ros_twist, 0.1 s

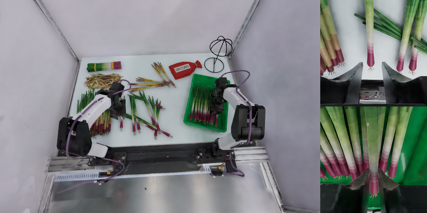R 238 -317 49, 11 -3 -99, -30 -96 -1, 13. L 225 235 77, 16 2 -99, 5 -100 -1, 34. Camera -169 13 963, 45 -1 -89, -5 -100 -1

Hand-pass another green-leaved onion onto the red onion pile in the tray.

right_twist: {linear: {x: -0.004, y: 0.001, z: 0.000}, angular: {x: 0.00, y: 0.00, z: 0.00}}
right_gripper: {position: 0.011}
left_twist: {linear: {x: 0.000, y: 0.000, z: 0.000}, angular: {x: 0.00, y: 0.00, z: 0.00}}
left_gripper: {position: 0.034}
